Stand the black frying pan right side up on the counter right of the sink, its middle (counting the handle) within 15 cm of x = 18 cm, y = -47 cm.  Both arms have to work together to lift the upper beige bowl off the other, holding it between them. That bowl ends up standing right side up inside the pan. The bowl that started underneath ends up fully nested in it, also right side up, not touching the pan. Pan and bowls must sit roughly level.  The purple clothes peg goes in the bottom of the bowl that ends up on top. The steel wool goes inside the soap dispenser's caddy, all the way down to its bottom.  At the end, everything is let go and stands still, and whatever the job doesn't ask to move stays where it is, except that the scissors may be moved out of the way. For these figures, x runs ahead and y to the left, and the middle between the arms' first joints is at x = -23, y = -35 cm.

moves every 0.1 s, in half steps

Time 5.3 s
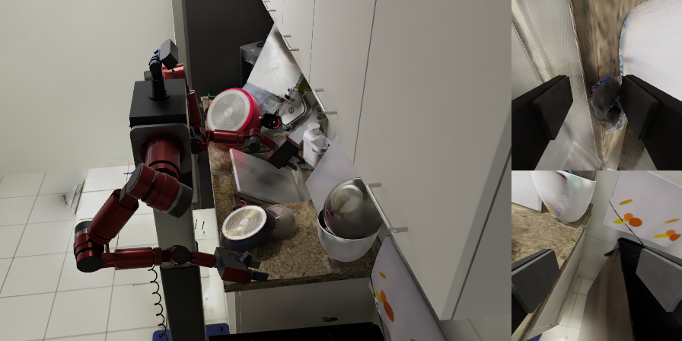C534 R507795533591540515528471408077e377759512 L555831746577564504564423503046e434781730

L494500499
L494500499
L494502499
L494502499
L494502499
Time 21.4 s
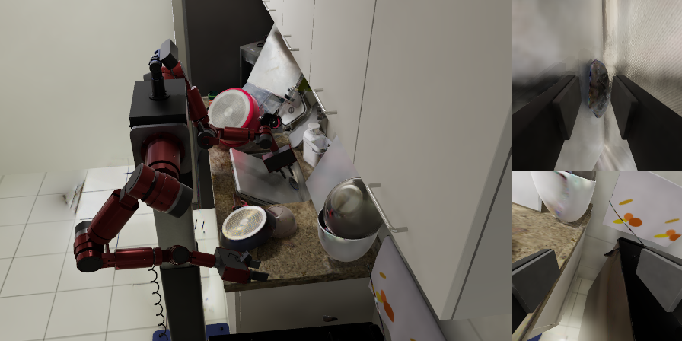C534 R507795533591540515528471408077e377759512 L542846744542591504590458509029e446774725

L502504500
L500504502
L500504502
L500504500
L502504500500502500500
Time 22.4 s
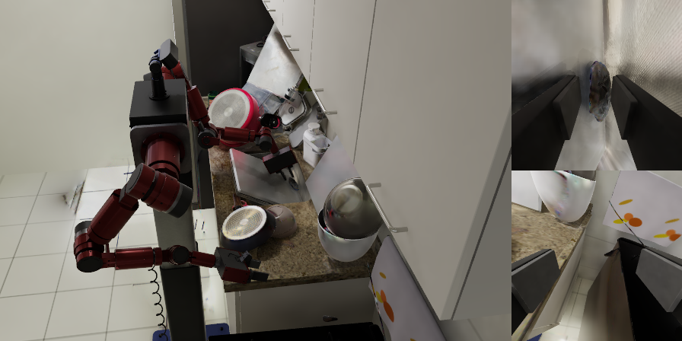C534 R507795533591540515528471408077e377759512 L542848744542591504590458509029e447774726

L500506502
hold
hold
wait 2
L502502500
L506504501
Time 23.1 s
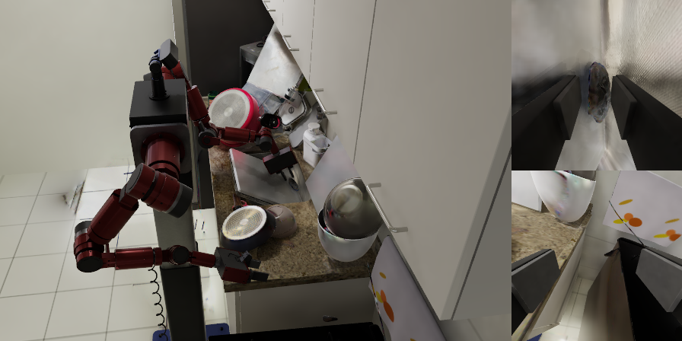C534 R507795533591540515528471408077e377759512 L543849744542591504590458509029e447774727

L506504501
L506502501
L506502501
L506502501
L506502501
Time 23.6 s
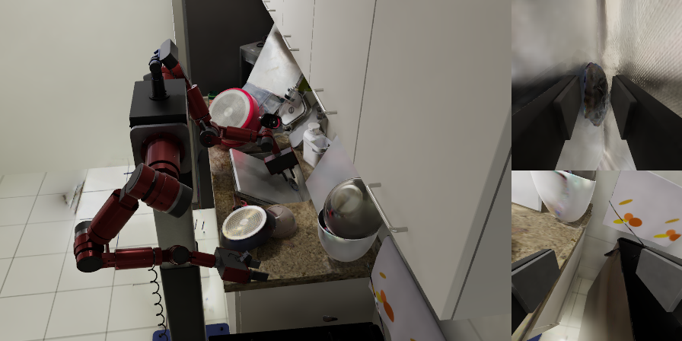C534 R507795533591540515528471408077e377759512 L544849744542591504590458509029e449772727

L504502501
L504500501
L504498501
L506498501
L506496501
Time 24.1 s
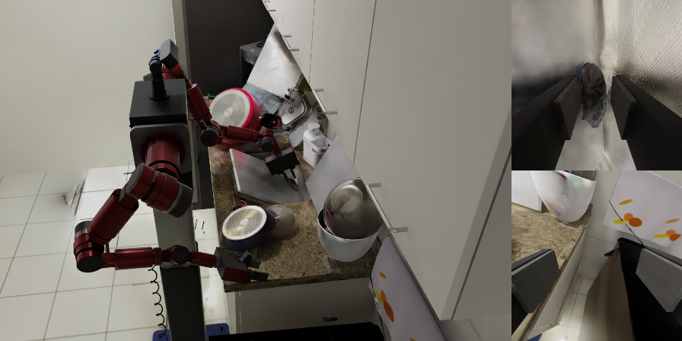C534 R507795533591540515528471408077e377759512 L545850744542591504590458509029e450772728

L506494501
L506496501
L506498501
L506498503
L504498503
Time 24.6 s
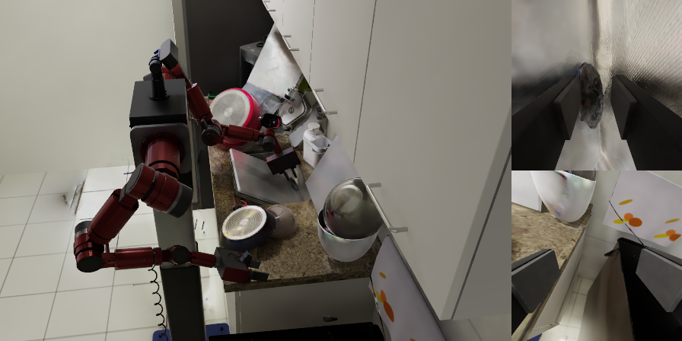C534 R507795533591540515528471408077e377759512 L546849744542591504590458509029e451771728

hold
hold
hold
L502498500500500500491
L500498500500500500491
hold
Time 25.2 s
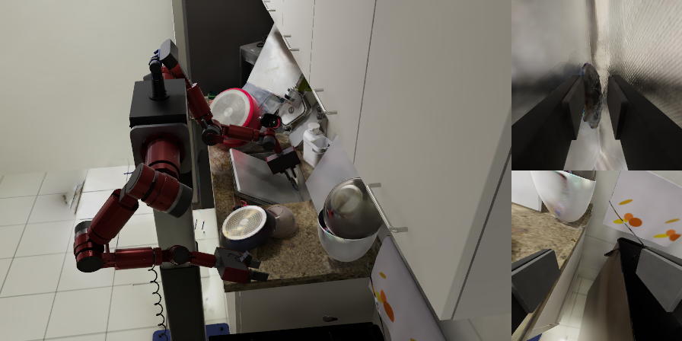C534 R507795533591540515528471408077e377759512 L546849745542591504590458509021e452771728

hold
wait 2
L502500500
L506498499
L506496501
L504500501
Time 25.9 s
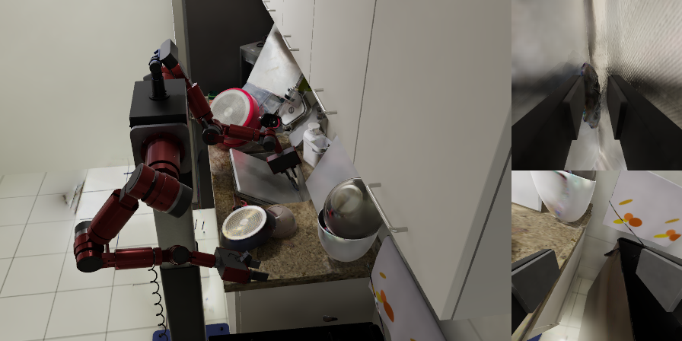C534 R507795533591540515528471408077e377759512 L547848744542591504590458509021e452770729

L502504500
L502504500
L502504500
L502504502
L500504502
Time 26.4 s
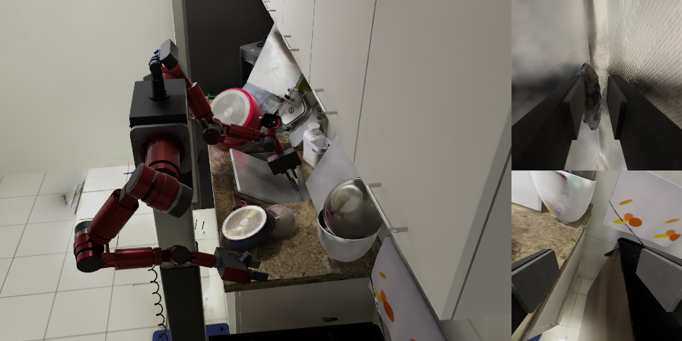C534 R507795533591540515528471408077e377759512 L547849745542591504590458509021e453770729

L500504500
L500504500
L500504500
L500506500
L500504500
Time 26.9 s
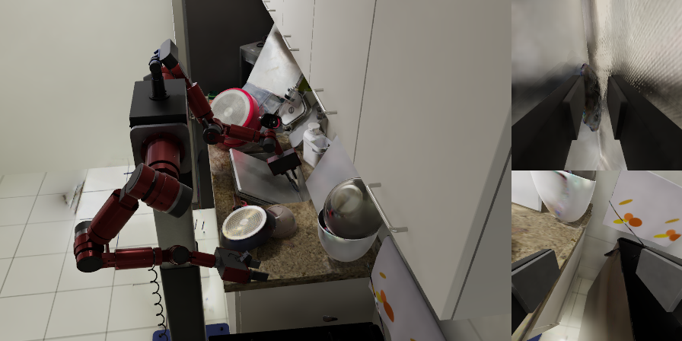C534 R507795533591540515528471408077e377759512 L547851744542591504590458509021e453769729

hold
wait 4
L498498500
L496496499
L496496499
L496496499
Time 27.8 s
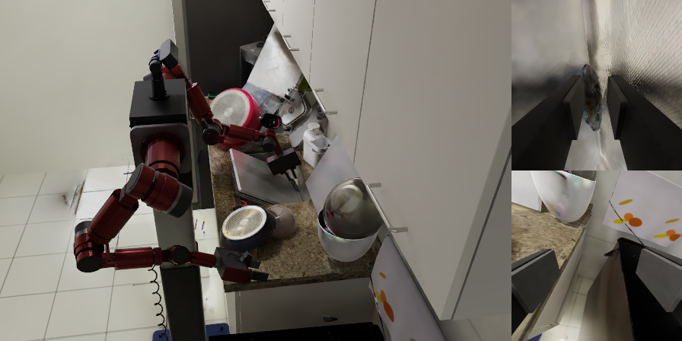C534 R507795533591540515528471408077e377759512 L547850745542591504590458509021e452770729

L496496499
hold
hold
hold
hold
L496502497
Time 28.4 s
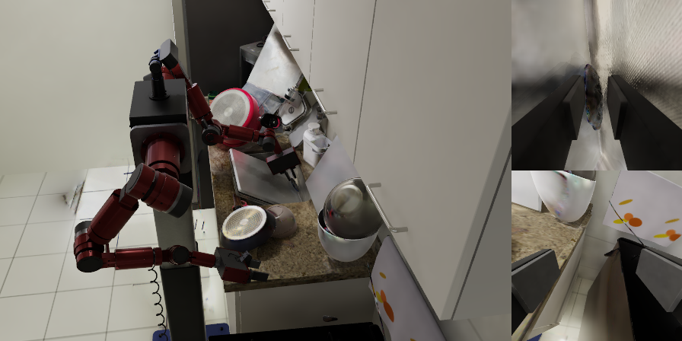C534 R507795533591540515528471408077e377759512 L546849744542591504590458509021e452771729

L494504497
L496504497
L500504500500500502500
L502504500
L504502503
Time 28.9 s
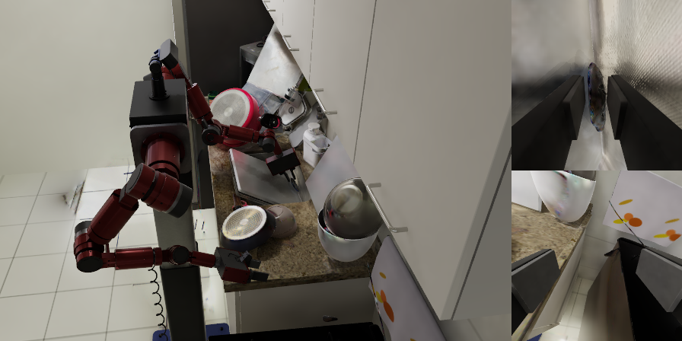C534 R507795533591540515528471408077e377759512 L546851744541591503591459509021e452770729

L502504500
hold
L502502500502500502500
L504502503
L504500503
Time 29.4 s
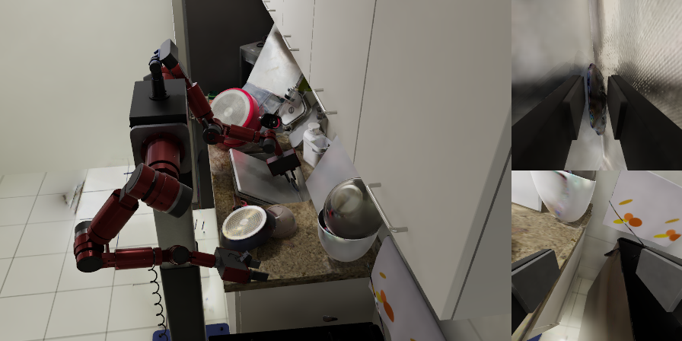C534 R507795533591540515528471408077e377759512 L546852744540591504591460508021e453769729

L504502501
L504504501
L504500503
L504498503
L506498501498500498500
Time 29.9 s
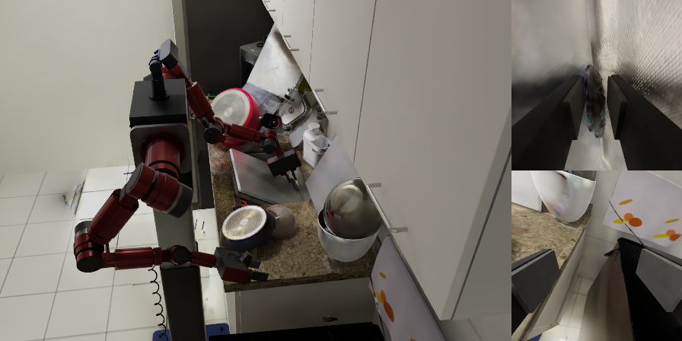C534 R507795533591540515528471408077e377759512 L547852744541591504591459508021e454768730

L506500501
hold
hold
hold
hold
L504498501
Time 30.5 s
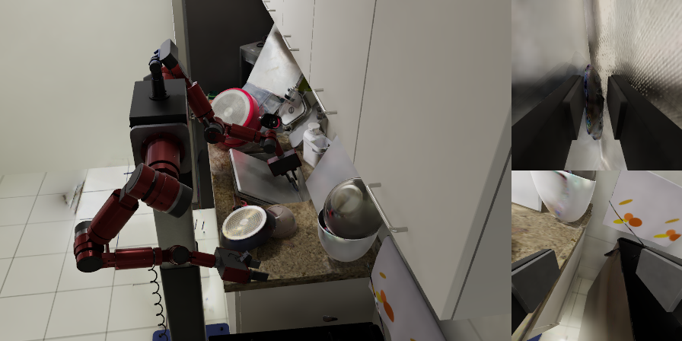C534 R507795533591540515528471408077e377759512 L548852744541591503591459509021e454768730

L506496501
L506496501
L504498501
L502500500500500498487
L500500500500500498487
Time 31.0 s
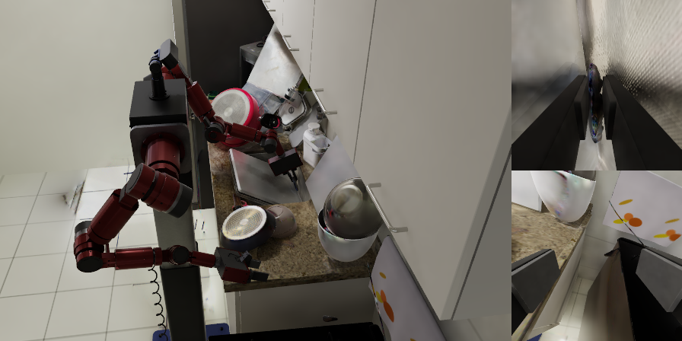C534 R507795533591540515528471408077e377759512 L549851745542591504590458509011e455768730

hold
hold
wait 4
L500496500
L498492500
L496488499
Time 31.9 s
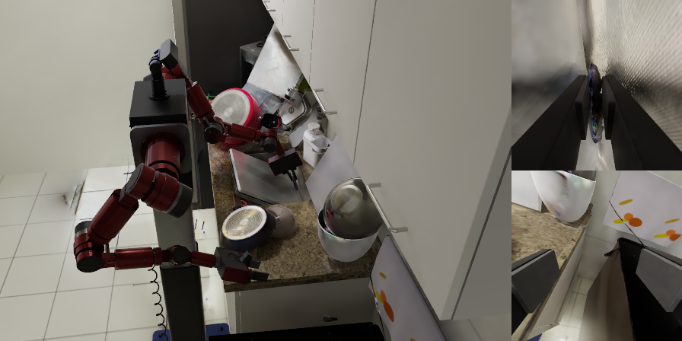C534 R507795533591540515528471408077e377759512 L548850745542591504590458508011e454768730

L494484499
L494480499
L494480497
L496488497
hold
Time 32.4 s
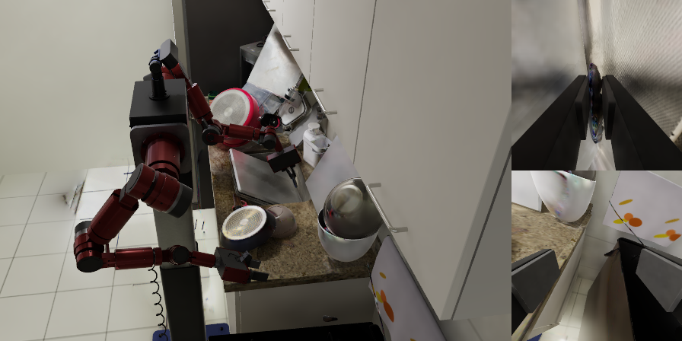C534 R507795533591540515528471408077e377759512 L547846744542591504590458509011e452770728

hold
hold
L496490499504500501500
L492478499506502499500
L492474497505504497500
L492474499506504499500
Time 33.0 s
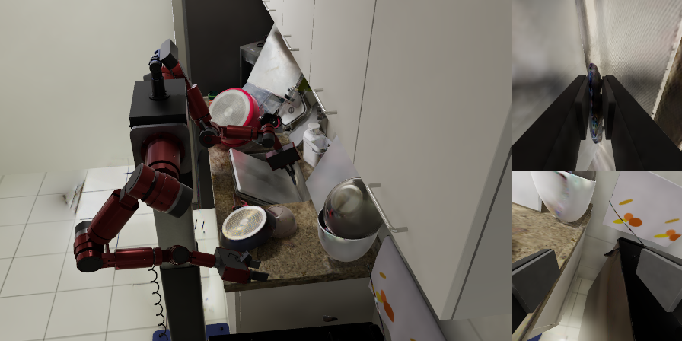C534 R507795533591540515528471408077e377759512 L546841744543590507590457505011e449772726

L492474499506502499500
L492474497505502497500
L490474497506504499500
L492480497
L497480495505504497500
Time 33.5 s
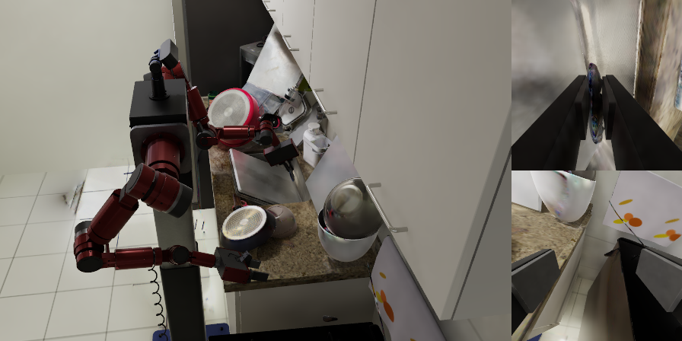C534 R507795533591540515528471408077e377759512 L544835744544589510590456500011e446774723

L496474497509504495500
L494474497510504498500
L495474495509506497505
L495474495509506497500
L495474495509504497500
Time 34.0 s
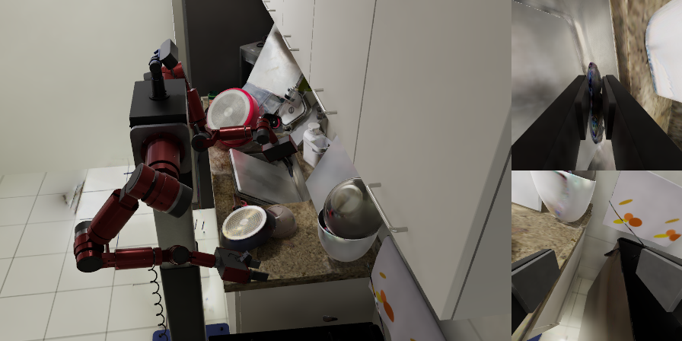C534 R507795533591540515528471408077e377759512 L542828743547587516588453492011e443776720

L497480495506504499500
L499480494510506498500
L501474494515508496500
L501474490515508496500
L501476492515508494500
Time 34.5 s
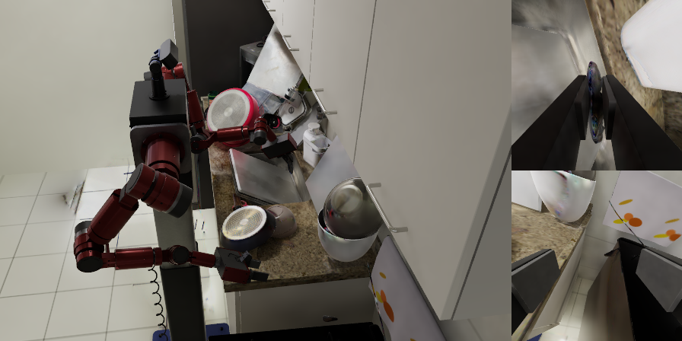C534 R507795533591540515528471408077e377759512 L542821742551583523586452481011e441777718

L501476492515508494500
L501476492515508496500
L501474490517510496500
L501476492515508496500
L501476492515508496500
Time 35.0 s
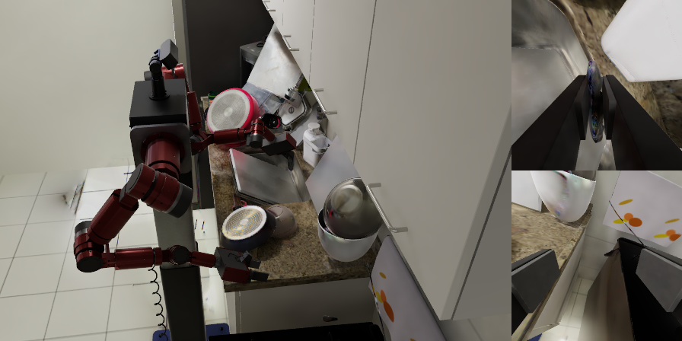C534 R507795533591540515528471408077e377759512 L543814740557577531582453468011e438779717

L503474492517510496500
L501474492517510494500
L501476494515508494500
L503478492515508496500
L505474493517508496500
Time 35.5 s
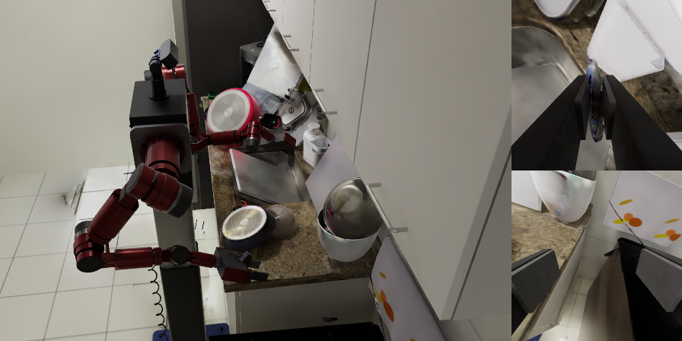C534 R507795533591540515528471408077e377759512 L544807738563569537577455454011e436780717

L505472493517508496500
L505476495515508496500
L507478495515508496500
L509476495515508494500
L509474495517510494500
